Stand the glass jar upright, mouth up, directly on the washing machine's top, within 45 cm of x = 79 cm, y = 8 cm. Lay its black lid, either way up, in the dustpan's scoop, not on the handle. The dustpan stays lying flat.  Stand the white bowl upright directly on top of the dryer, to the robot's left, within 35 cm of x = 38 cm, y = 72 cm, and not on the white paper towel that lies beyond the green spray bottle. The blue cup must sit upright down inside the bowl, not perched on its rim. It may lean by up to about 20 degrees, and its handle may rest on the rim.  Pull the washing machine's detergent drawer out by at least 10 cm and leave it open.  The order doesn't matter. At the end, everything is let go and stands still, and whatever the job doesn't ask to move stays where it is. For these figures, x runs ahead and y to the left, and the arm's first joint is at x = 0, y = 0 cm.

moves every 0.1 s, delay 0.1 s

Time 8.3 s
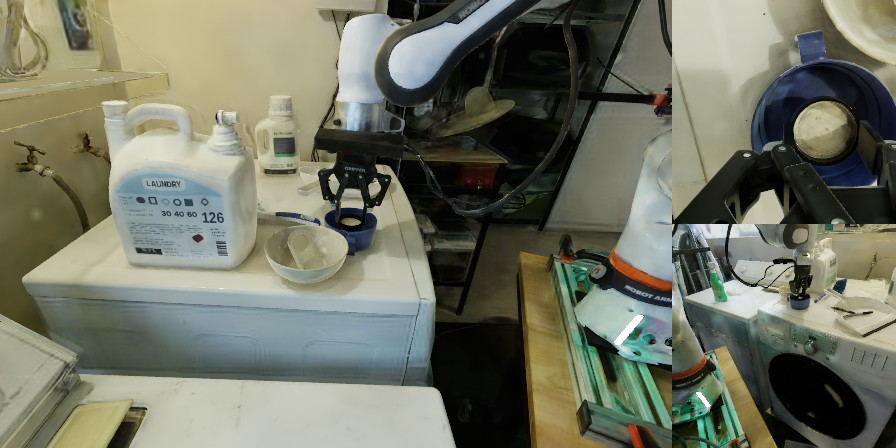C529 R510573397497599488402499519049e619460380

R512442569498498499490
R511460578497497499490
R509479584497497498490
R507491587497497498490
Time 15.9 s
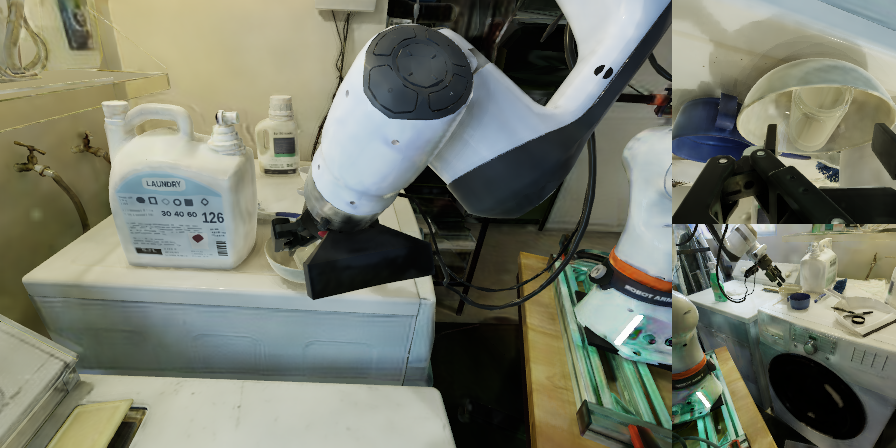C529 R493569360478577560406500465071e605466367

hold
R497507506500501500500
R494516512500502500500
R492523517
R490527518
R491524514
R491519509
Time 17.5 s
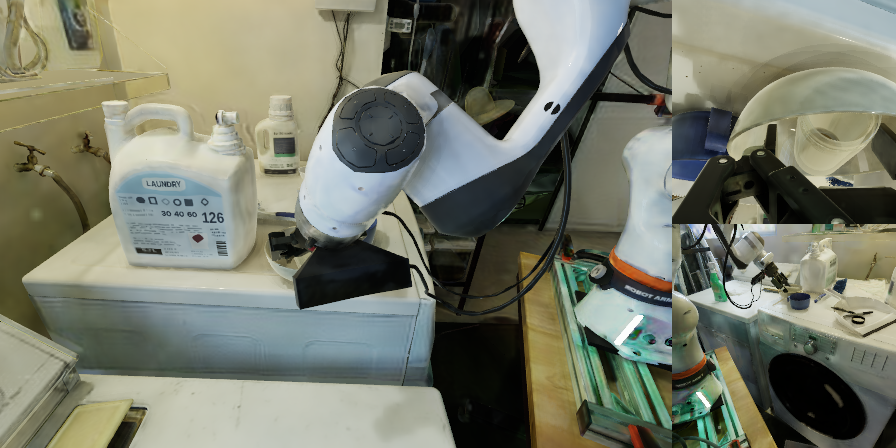C529 R491578368480576562405502468071e600469368

R498503500
R500503500
R502502500
R503501499
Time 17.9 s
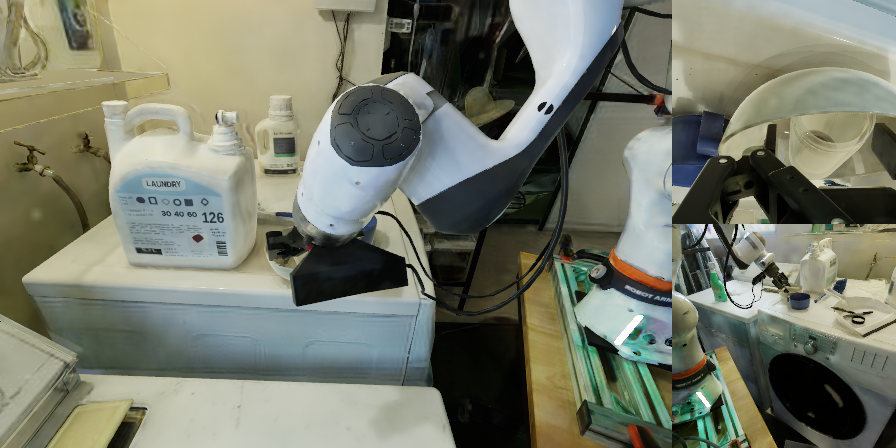C529 R490578368479577561405500468071e600469369

R503500498
R503499499
R502499499
R501498501
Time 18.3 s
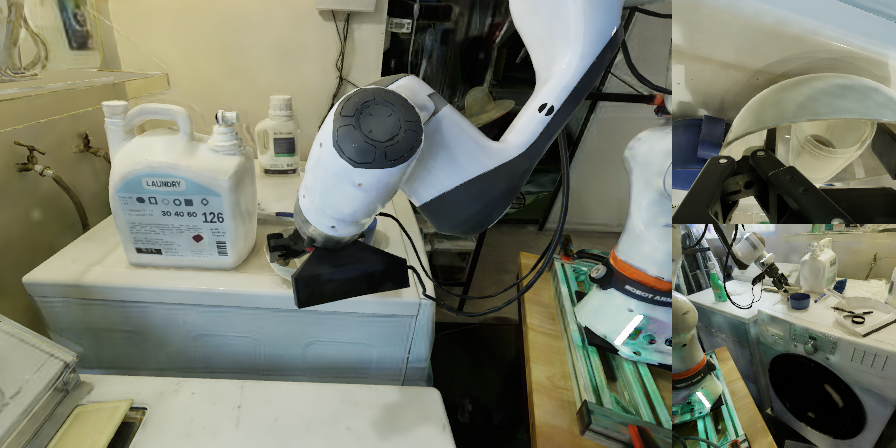C529 R490579367479577560406500467071e600469369

R501498501
R501498501
R501498501
R501498501
R501498501501500500460
R501498501501500500460
R501498501501500500460
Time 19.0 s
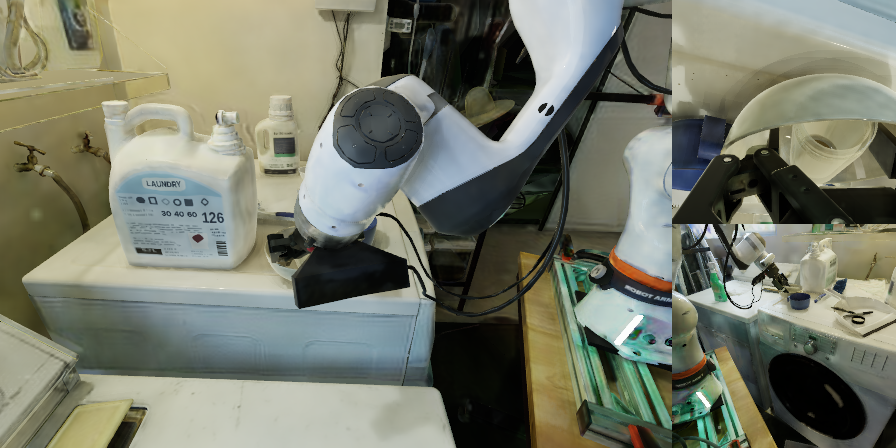C529 R490579368479577560406500467062e600469369

R501499500501500500460
R501499500501500500460
R501499500500500500460
R503485501499501500460
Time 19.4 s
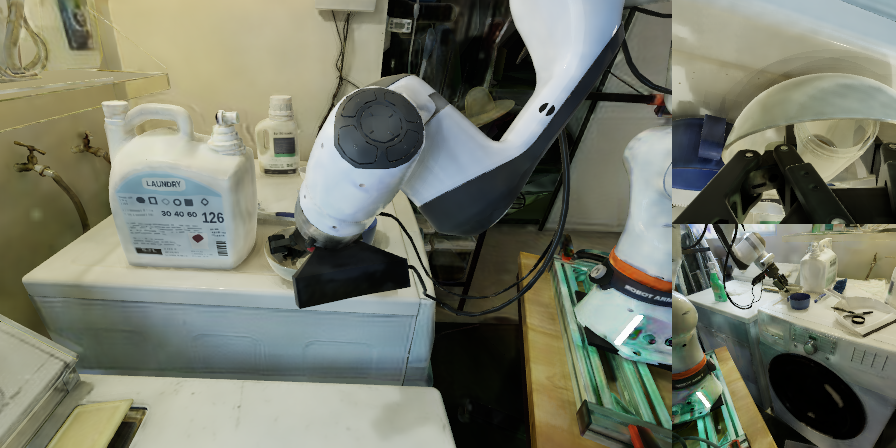C529 R490579368479577560406500467047e600469369

R506471503498501499460
R512449513489504496490
R519433522481506493490
R524433536471508490490
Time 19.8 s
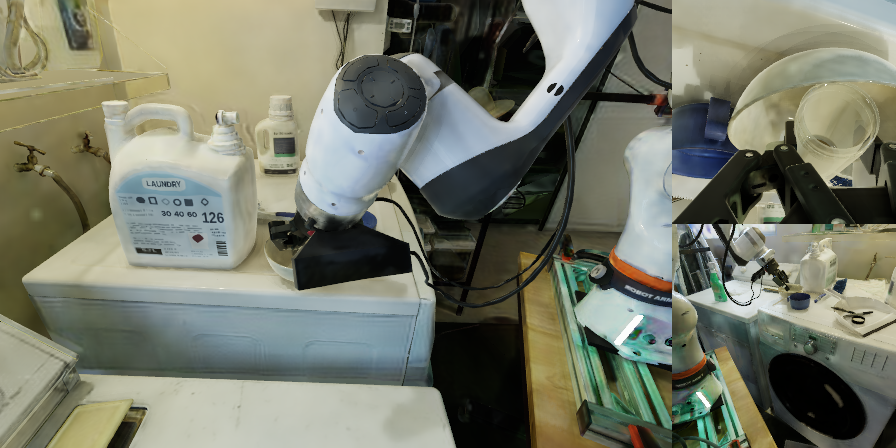C529 R490574368480578559405499468047e602467369

R526439545465509490490
R526457550460509491490
R525473553457509492490
R524486552456510494490
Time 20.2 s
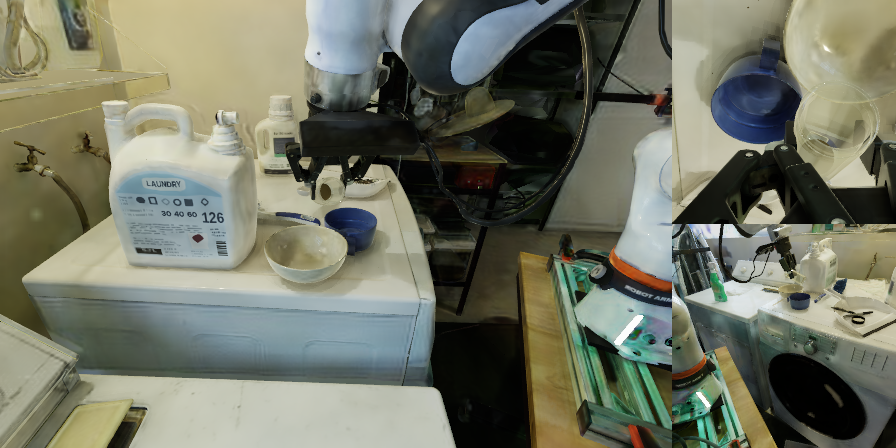C529 R499554383495596528402501481047e617460374

R523493551455510495490
R521497549454510496490
R518498547454510498490
R512504546453510500490
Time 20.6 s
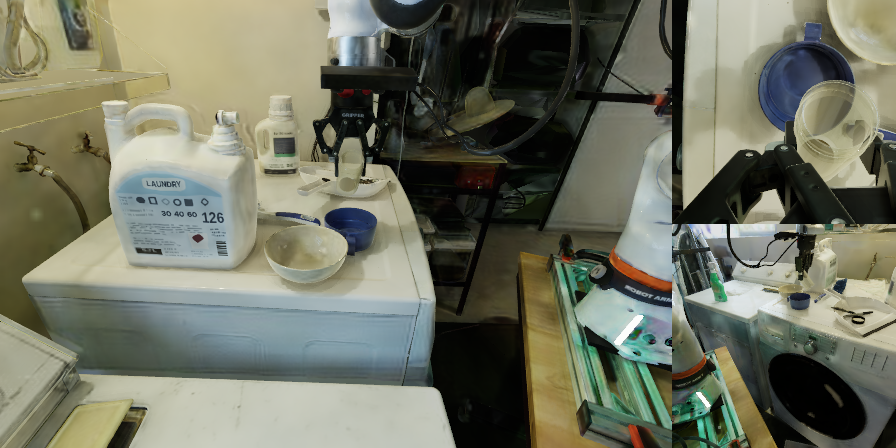C529 R510553400502599485400501495047e621459380

R508511547453510502490
R502524543456509503490
R498534540460509504490
R492537527471506504490
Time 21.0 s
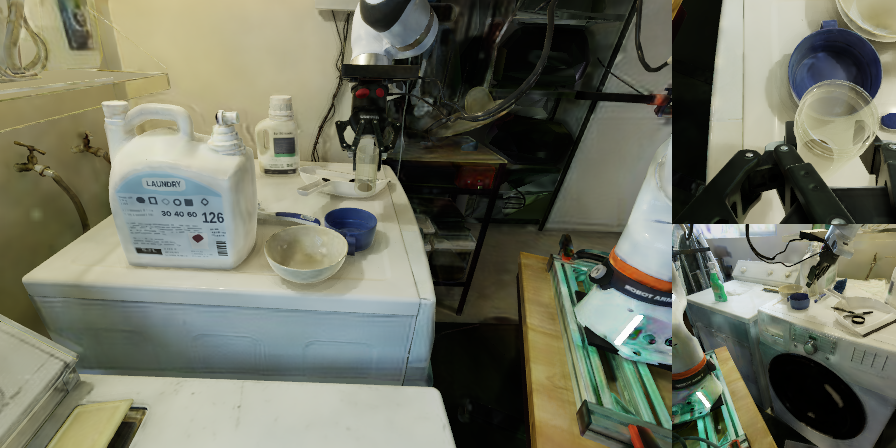C529 R518555413499586448400502505047e618461390

R487535516480503504490
R484525506488501503490
R483515500493499503490
R484507500496499503490
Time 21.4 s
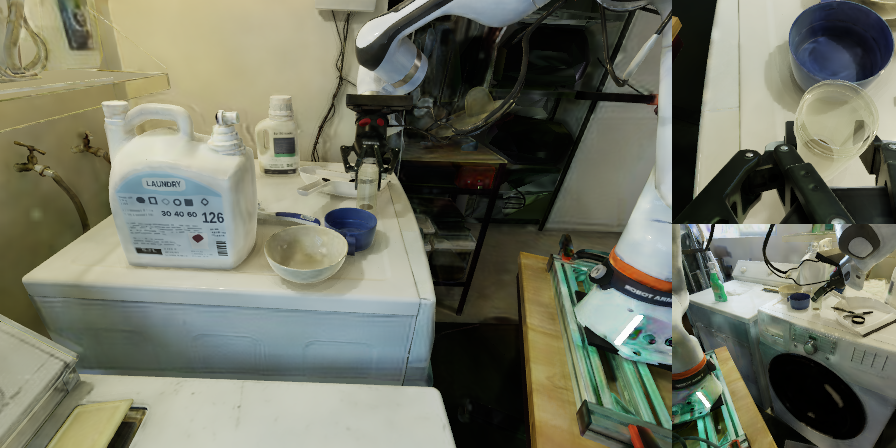C529 R520569420494571430401503511047e610469402

R485504501497500503490
R485503501497500503490
R485505502497500503490
R485505502497500503490
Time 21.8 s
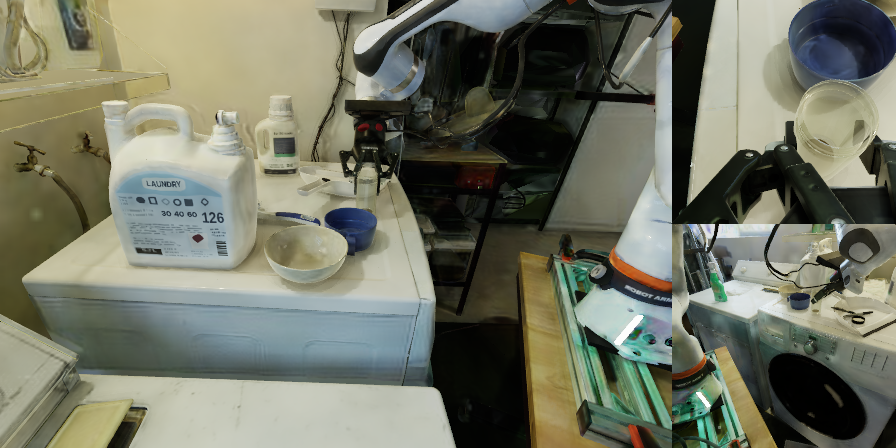C529 R520571420494570429401503511047e609470403

R485505502498500503490
R485503502498500504490
R484501503498501504490
R484500503498501504490
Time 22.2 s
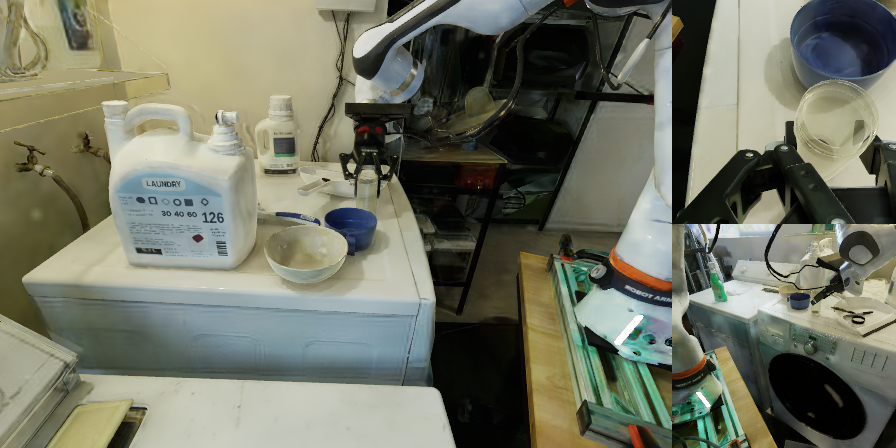C529 R520572420495570428401503510047e608470403

R485500503498501503490
R485501503499501503490
R487502503
R490502503
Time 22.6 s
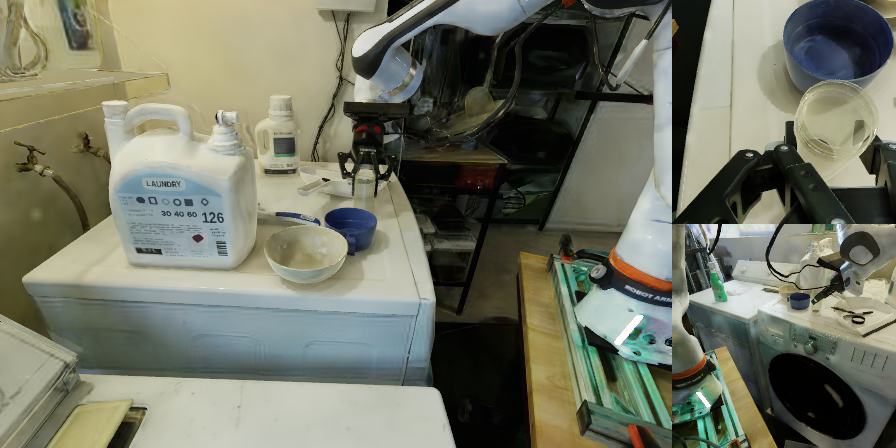C529 R518572420493569428401501511047e608471404

R495502502
R498501502
hold
R502500500
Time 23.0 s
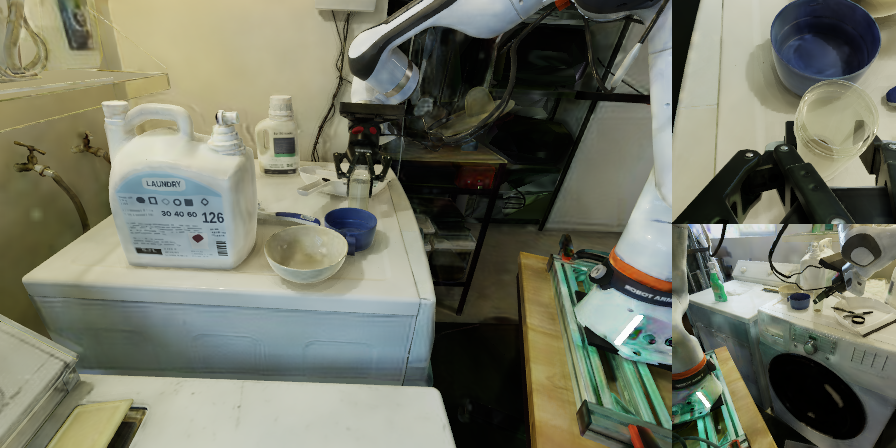C529 R515573420492568428401500511047e606472405

R502500499
R502500499
R502500499
R502500499
R502500499
R502500499
R502500499
R502500499500500500531
R502499499500500500531
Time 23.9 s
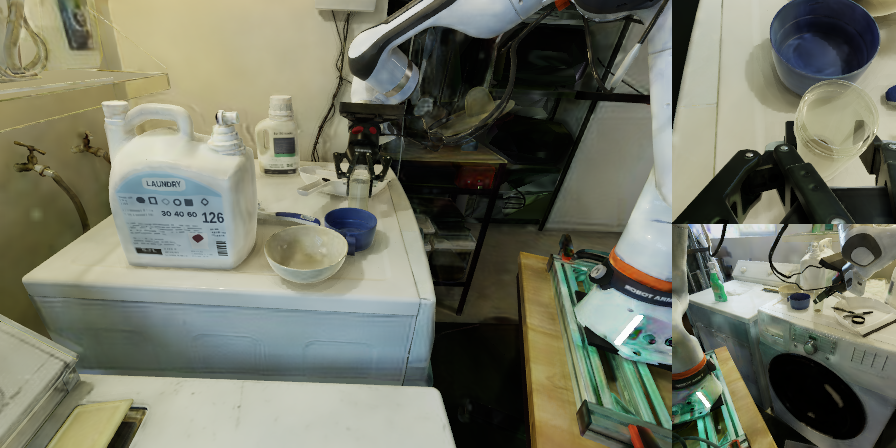C529 R515573421492569428401500511047e606472405

R503489508500500500531
R504479517500500500523
R504459513505502501514
R503443507510503501500
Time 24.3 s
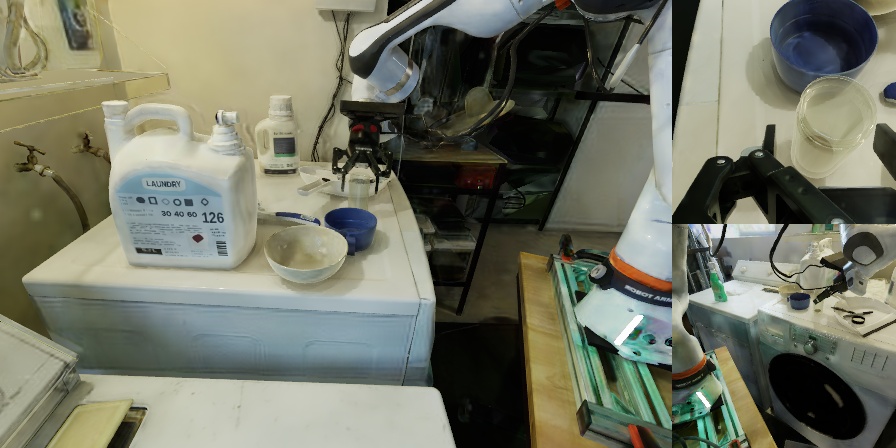C529 R516572422492569428401500511073e606472405

R501442475518506502500
R501446447525508502500
R502465421531509502500
R505480406534510502500
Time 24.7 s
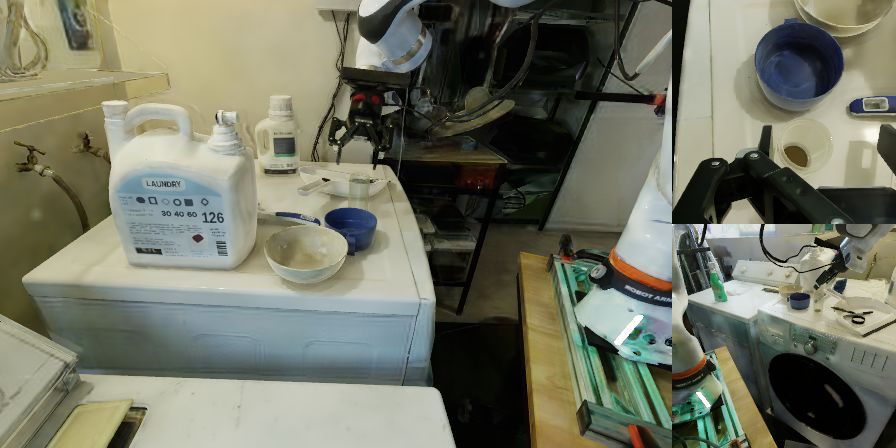C529 R512555418485578439402493516078e615464394

R509495403535510503500
R512505408535510504500
R512517417535509505500
R509525423535509506500
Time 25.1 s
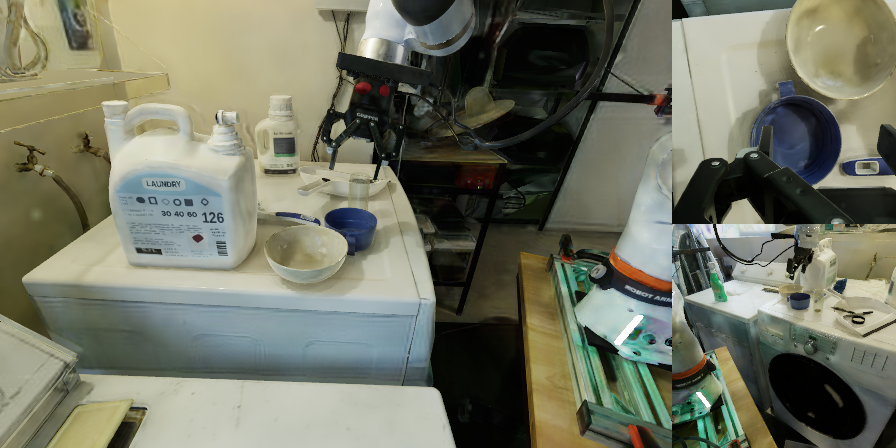C529 R509552391479591464403485519078e631456376

R505536438530507506500
R500544450525506506500
R496544473517504504500
R492540490510503503500
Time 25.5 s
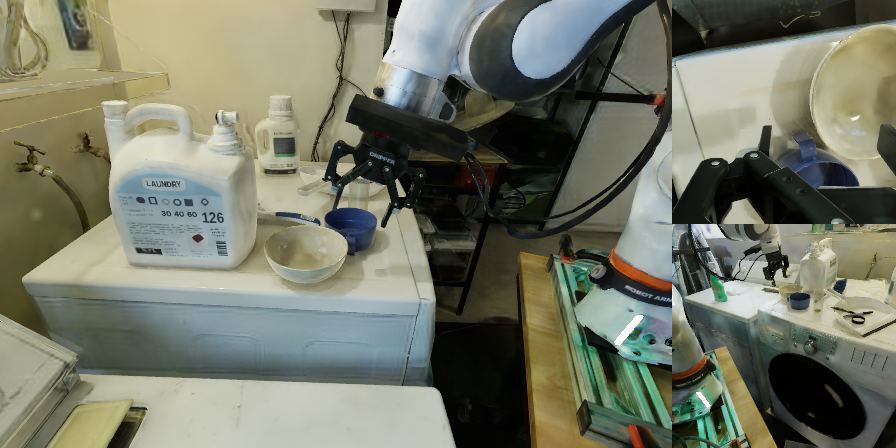C529 R511562365473596499405474518078e638455365

R489527502505502502500
R489515506502502502500
R490506505
R492500502
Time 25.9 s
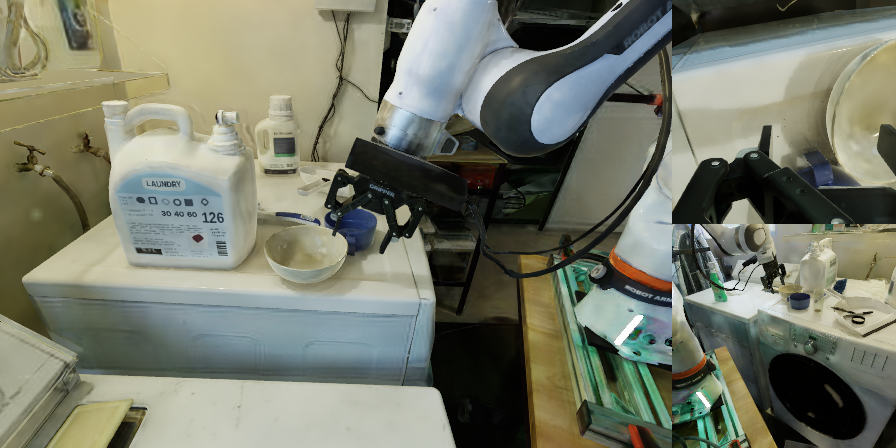C529 R511570364473596505406472517078e634456366

R493498500
R493498499
R494498499
R495499500
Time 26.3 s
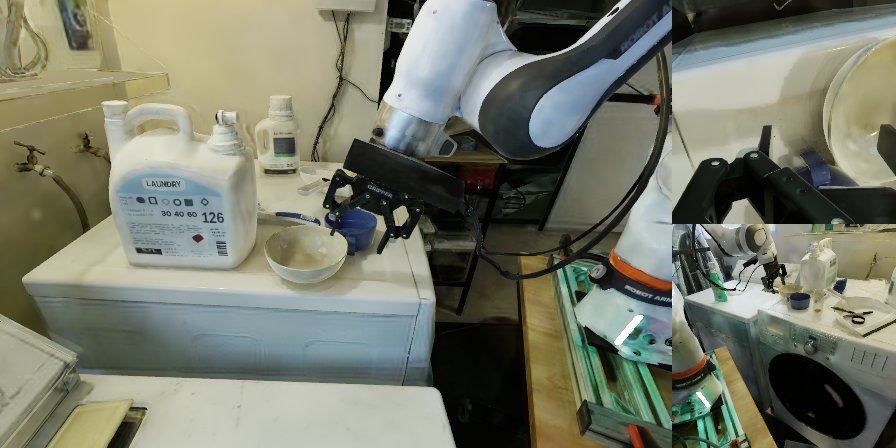C529 R510571364471596505406471518078e633456366

R496500500
R498501500
hold
hold
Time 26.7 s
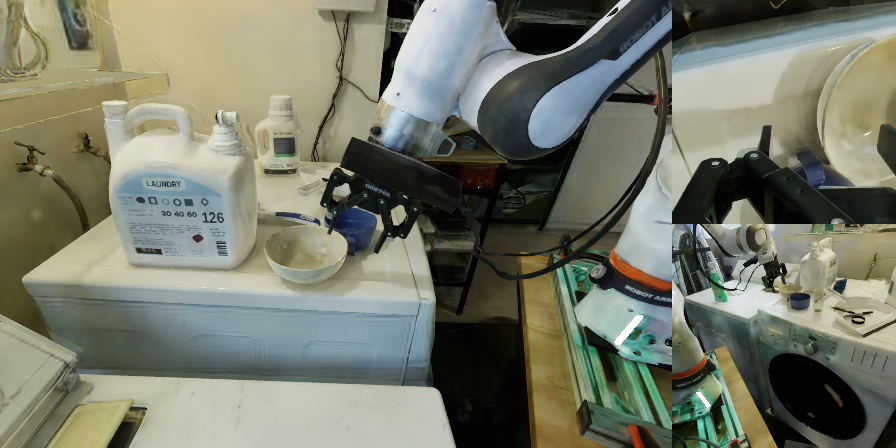C529 R509570364471595506406470518078e632456366

hold
hold
hold
hold
R497511501500500500460
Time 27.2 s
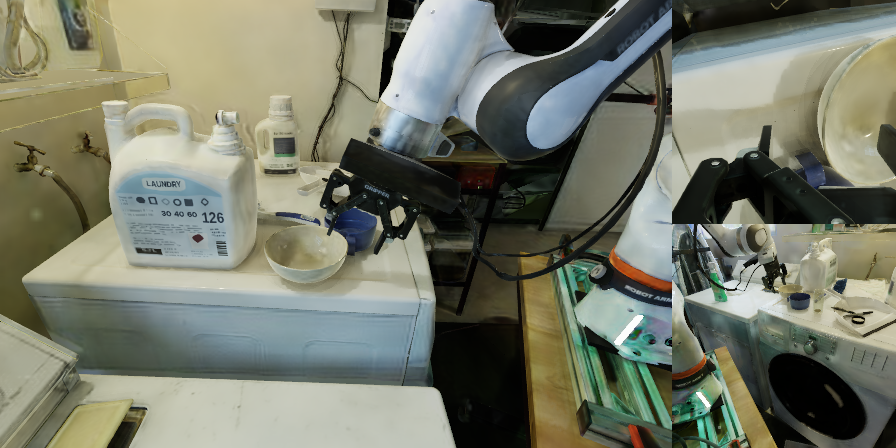C529 R508571364471596506406471518078e632456367

R494524503500500500460
R494527503500500500460
R495526502499500499460
R497516501499500499460
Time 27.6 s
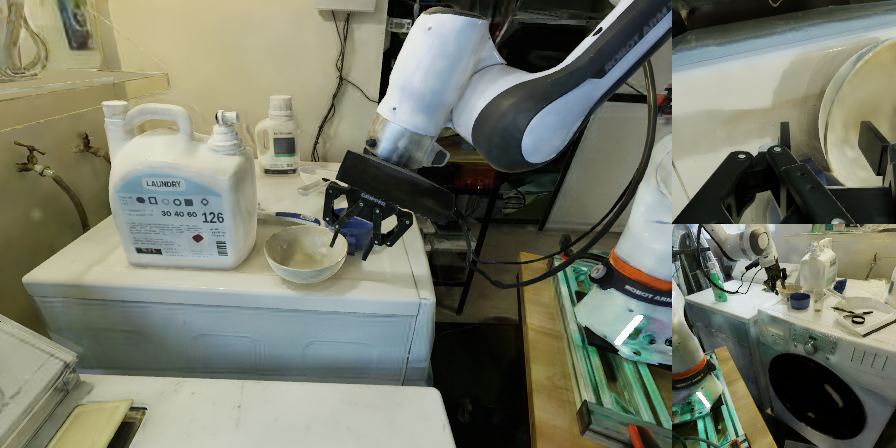C529 R507575365471595506406470518049e628457369

R498507500499500500460
R499500500500501500465
R500497500500501500475
R501497500500500500485
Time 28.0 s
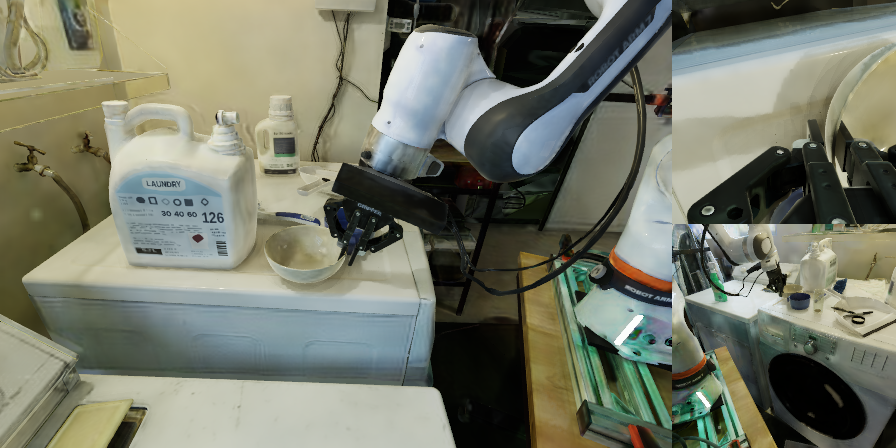C529 R506578365471596505406471518010e625457371

R502498501500500500495
R504487497500499500495
R506476494500498500495
R506468472500489500495
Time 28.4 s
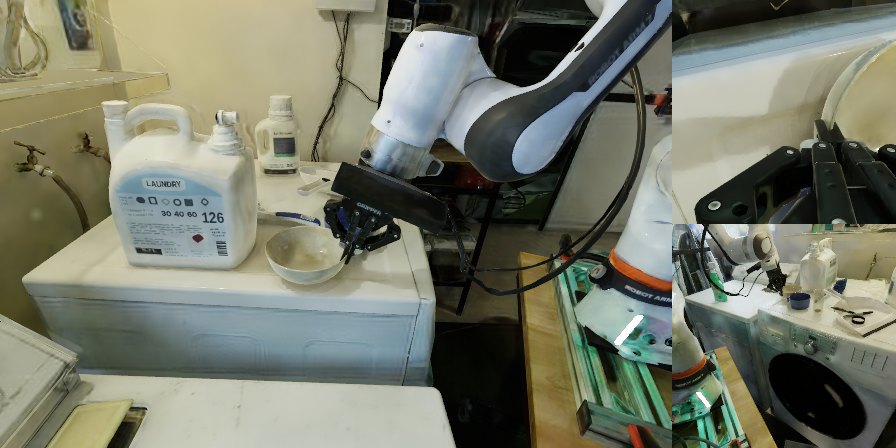C529 R506578365471596505406470518004e626457370

R507463452501480499495
R507471433502470499495
R507481423501463499495
R506497422501459499495
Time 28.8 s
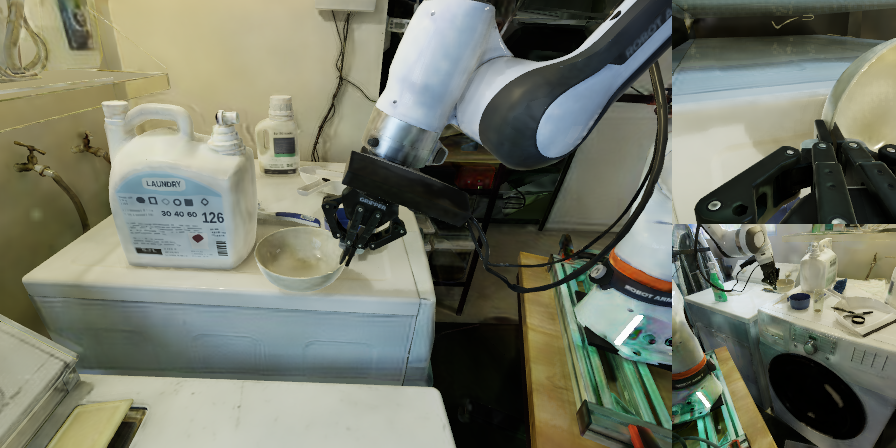C529 R505572355470595501405470504004e628457368

R504509426500458499495
R500525428500460498495
R496537428498462498495
R493546436498469499495
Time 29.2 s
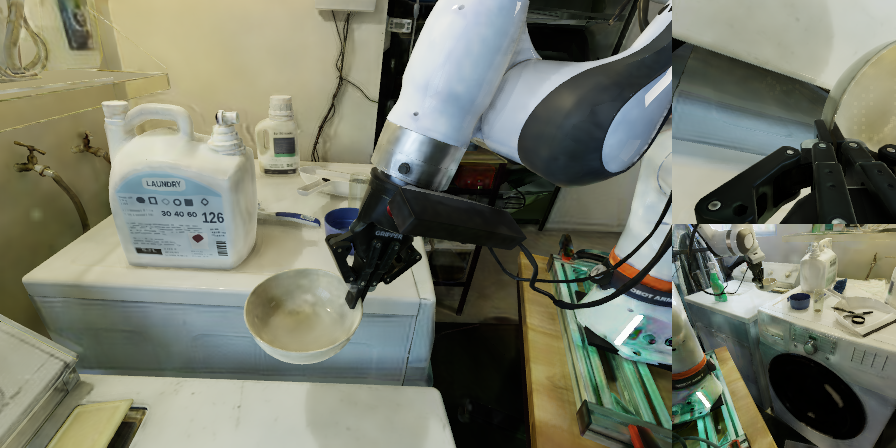C529 R508574329473596490412471462004e624458367

R491551445498475499495
R491547462498483500495
R492541475498489500495
R492530488499495500495
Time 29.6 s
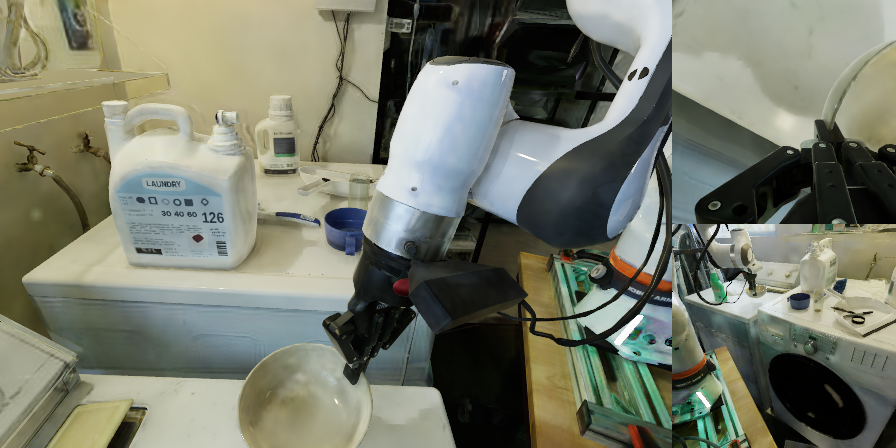C529 R508588314477596483424471442004e610463371

R493521494
R494513496
R496509497
R497506497
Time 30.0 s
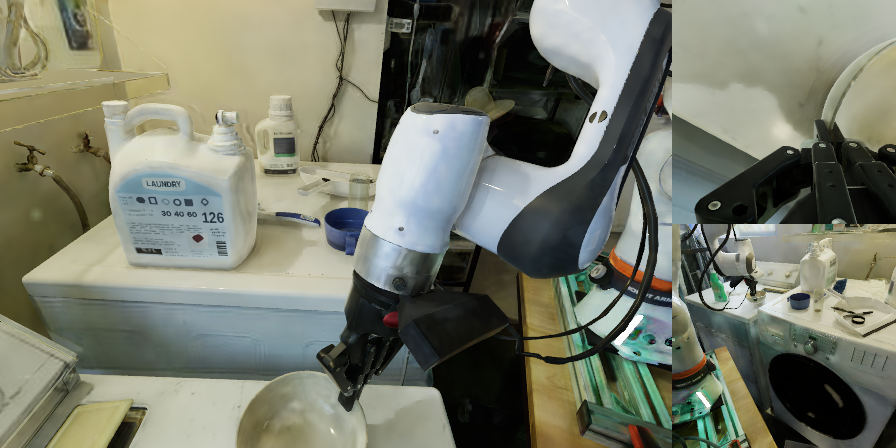C529 R506596313478596481425471440004e602467372

R497505498
R497503498
R497502498
R498500498
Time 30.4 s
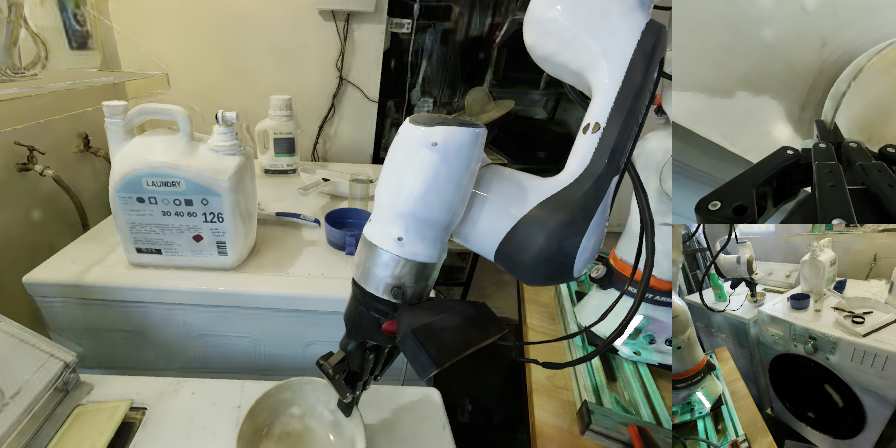C529 R506598312478596481425471440004e601468372

R498499499
R498498499
R498498499
R498498499
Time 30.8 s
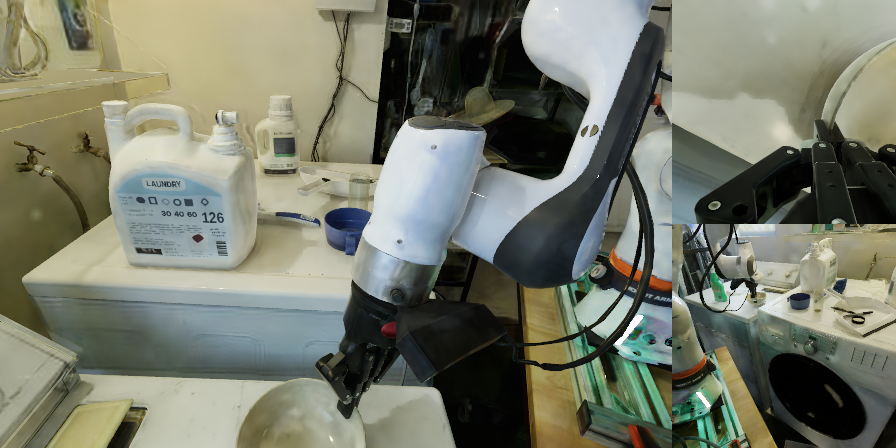C529 R506598312478596481425471440004e600469372

R498498499
R499498500
R500498501
R500498502
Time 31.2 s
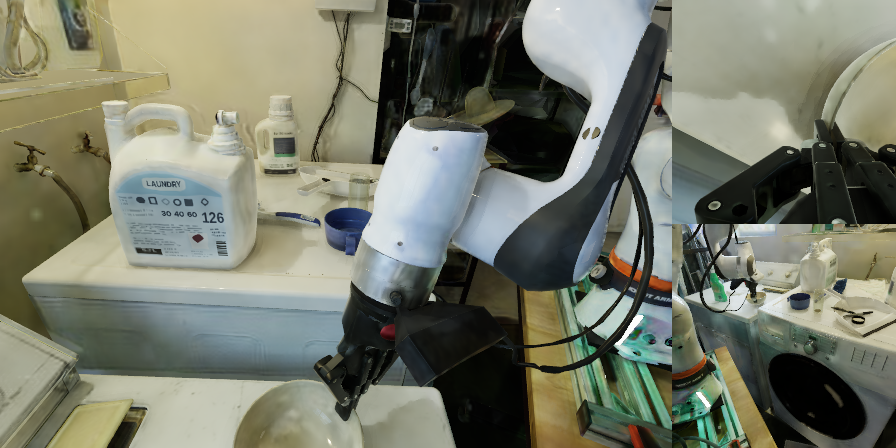C529 R506598312478596481425471440004e600469371

R501498502
R501498502
R501498501
R501498501
R501498501500500500540
R502499501500500500540
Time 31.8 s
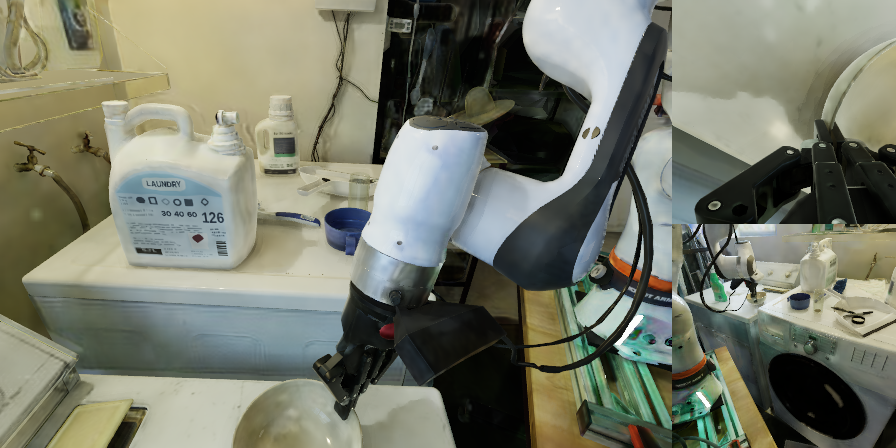C529 R505598312477596481425471440005e601468371

R505488506500500500540
R509478511500500499540
R514461528501501498530
R520448545502501496521
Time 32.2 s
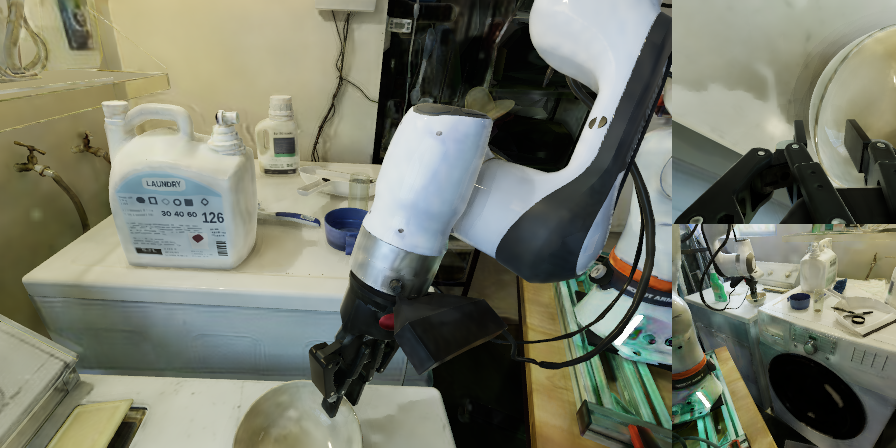C529 R504593312475595481425469441039e604467371

R524445565504501495512
R526446577505501495500
R528455584506502494500
R529463586506503493500
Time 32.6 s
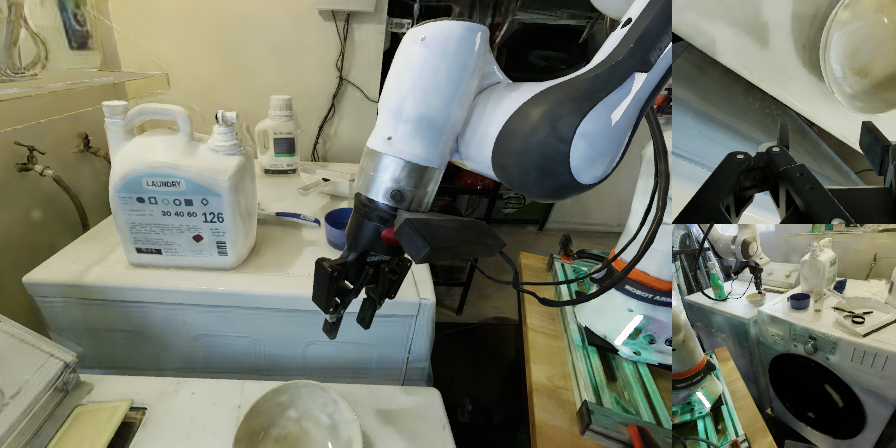C529 R506577329477596483422472444056e620459369

R529473587505504492500
R527480587504504491500
R526488587503504490500
R524494586503504490500
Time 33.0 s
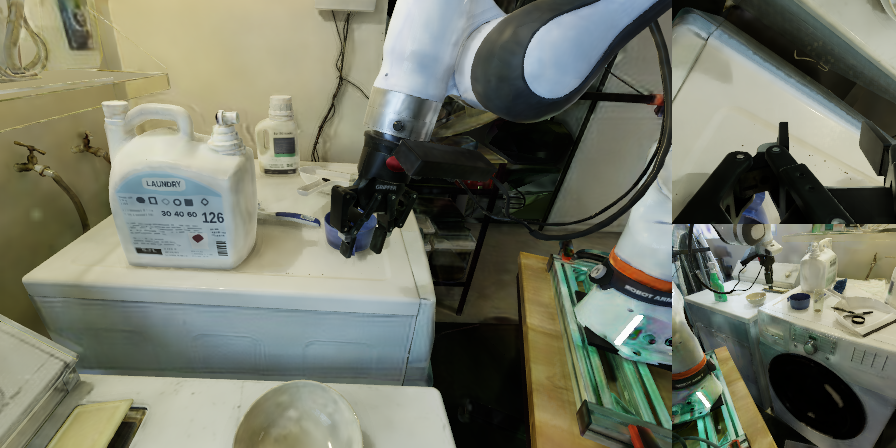C529 R512566356482598492417480447056e633456366

R522501585502504490500
R521505586502503491500
R519513580502502491500
R516519575501500492500
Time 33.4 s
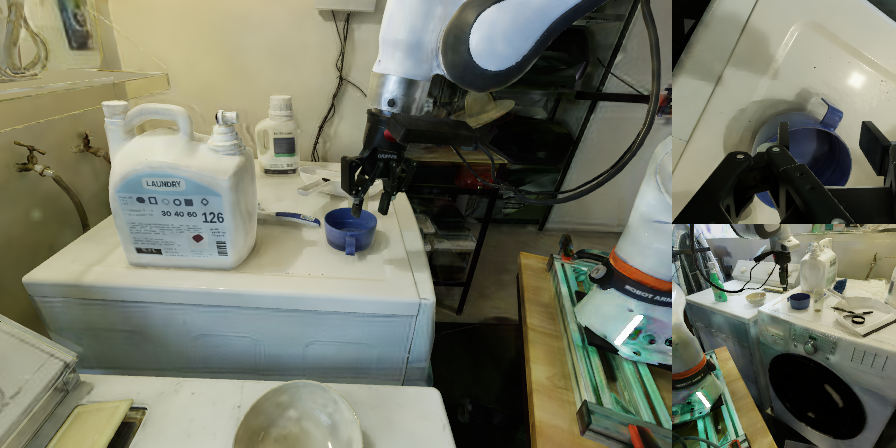C529 R517564383488599497412488453056e635456367

R511527552500499493500
R506534533498498494500
R501529514498497496500
R498522504498496497500
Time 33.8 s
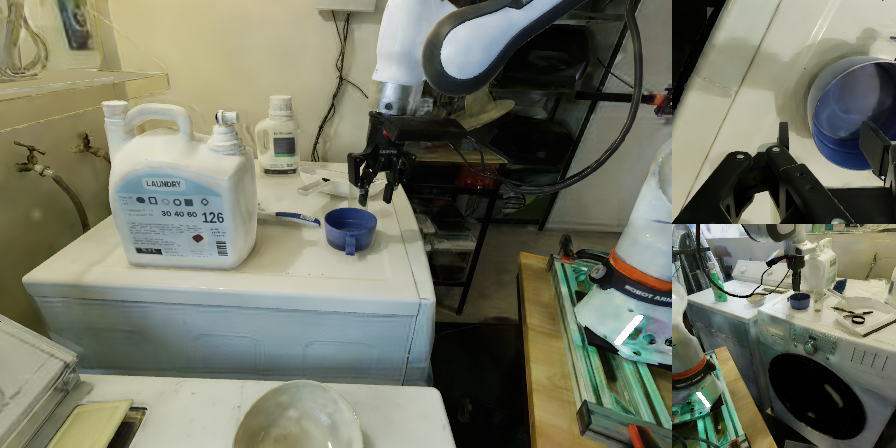C529 R522569400493600499410493456056e633456371

R497514501498496498500
R497510500498496499500
R497508500498497499500
R497508500498497499500
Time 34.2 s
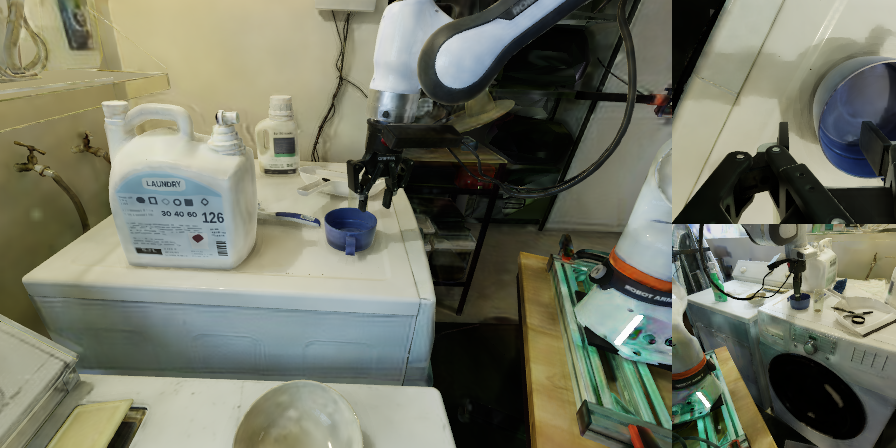C529 R522571400494600499410494456056e631456372

R497508501498497499500
R496506501
R496504501
R497501500
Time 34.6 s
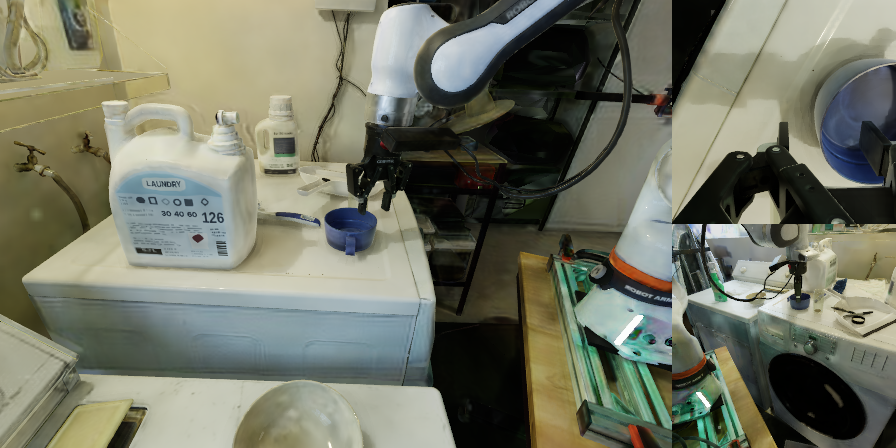C529 R521573401495600497412494453056e629456373

hold
R500499498
R501498498
R502499499
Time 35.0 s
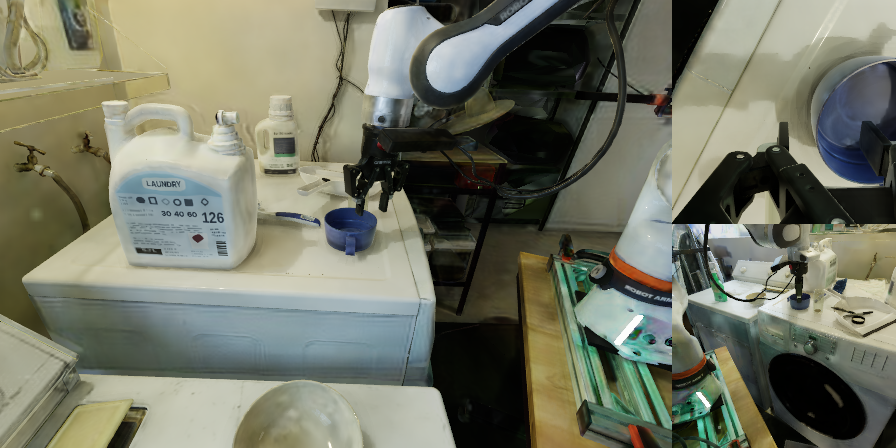C529 R520574401495600497412494453056e628456374

R502499499
R502499500
R502499500
R502499500
R502499500
R503507501500501500460
R505516502500501500460
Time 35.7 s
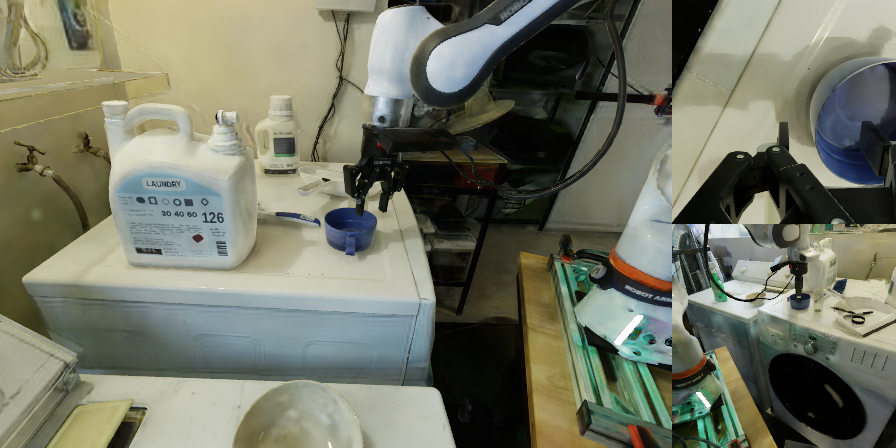C529 R520574401495600497412494453054e628456374

R505517502500501500460
R504517502500501500460
R501512501500500500468
R499507501500500500477
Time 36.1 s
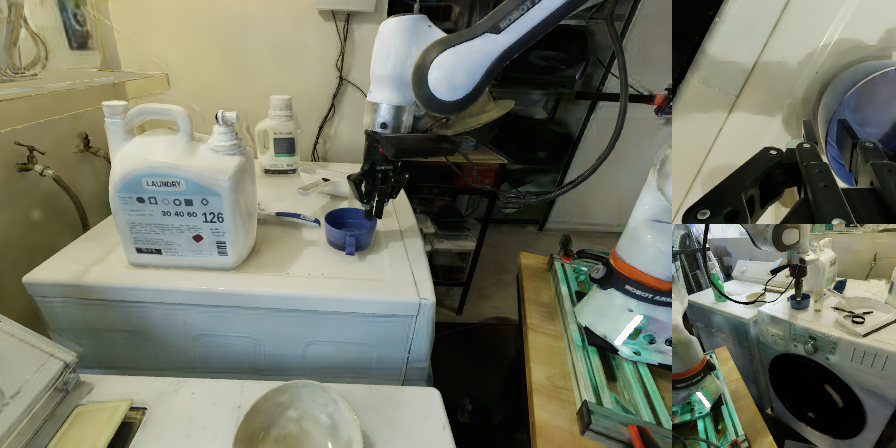C529 R522576401495600497412494453017e628457375

R498504501501500501488
R499502501
R499502501
R499502501
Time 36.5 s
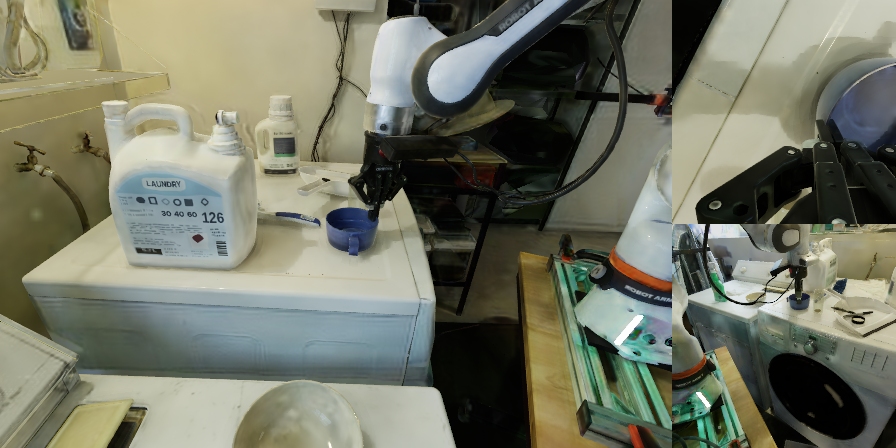C529 R522577401495600497412494453003e628457375

R500492495500499500497
R501481489500498500497
R495474465500492500497
R490469442500486500497
R484473422500480499497
R481480413500476499497
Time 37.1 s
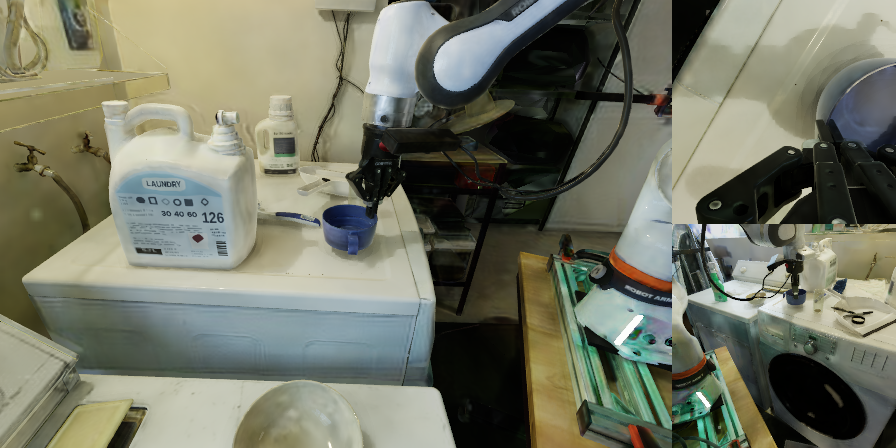C529 R519571392494600497416493447003e629456372

R480489412500472499497
R478495415500469498497
R476502418500467498497
R472507419500466497497
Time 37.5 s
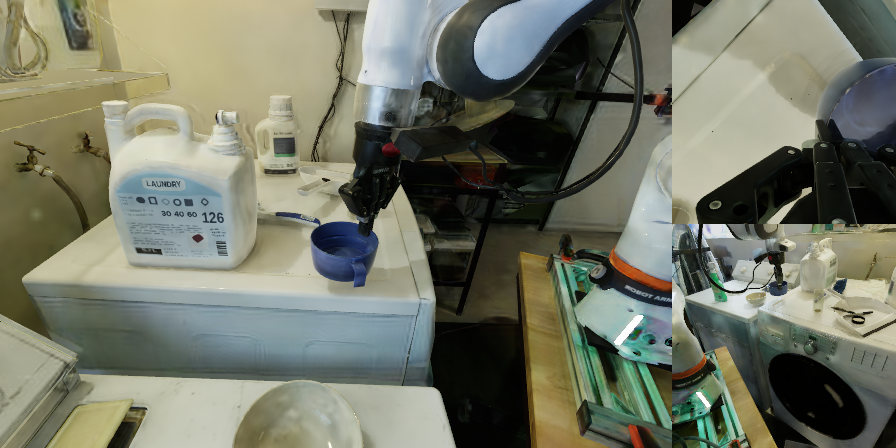C529 R514567365493600496433492426003e629457369

R470513419500466497497
R469516419500466497497
R468521419500469497497
R467525419500471497497
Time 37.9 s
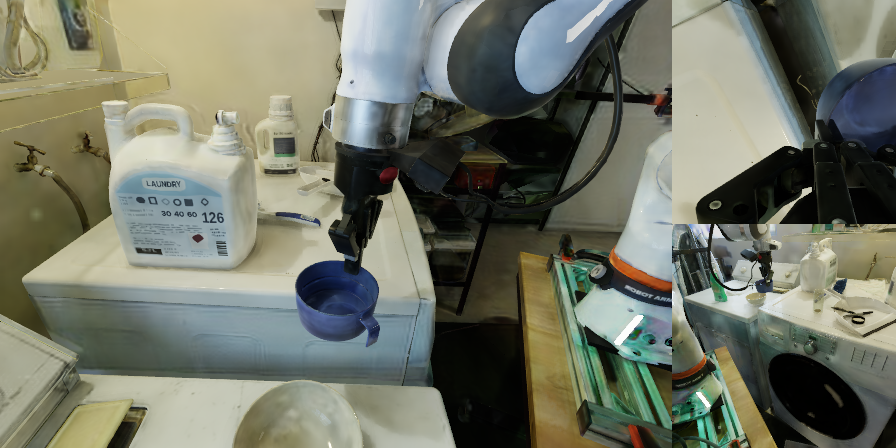C529 R507568341495600495461493408003e619459371

R469531426500476497497
R471536433500480497497
R477537452500486497497
R481537468500492497497
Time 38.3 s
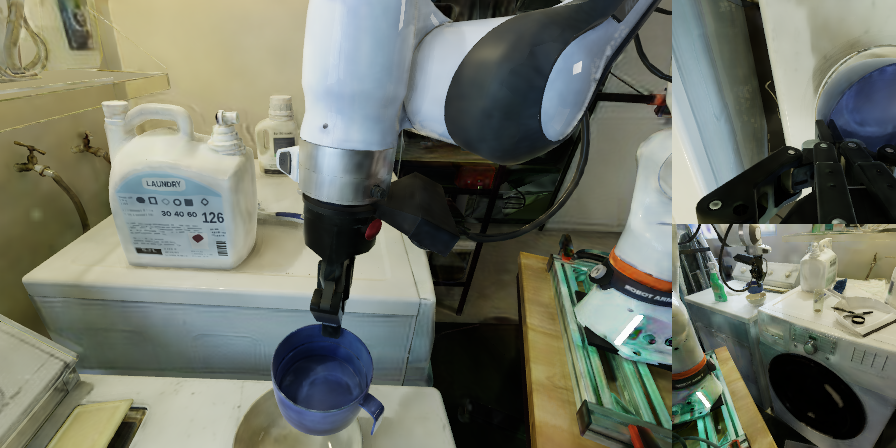C529 R501574321497600494482493402003e605465372

R486527484501496498497
R489517494
R491508497
R494504498
